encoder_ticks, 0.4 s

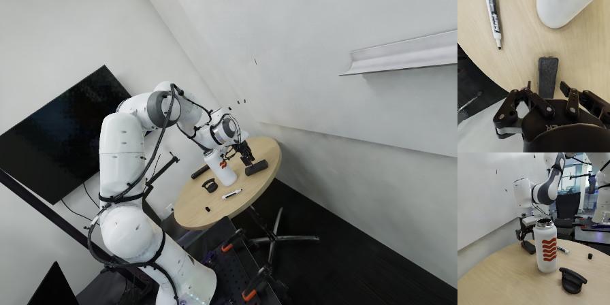R joints 20 40 24 -107 -24 144 88, 469 428 48, 1 2 -100, 51 86 2, 75. Camera 269 -598 598, 12 92 -37, 77 -32 -55
2270,2505,2316,827,1772,3684,3051,75

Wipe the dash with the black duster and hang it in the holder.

2290,2543,2306,873,1774,3660,3053,74
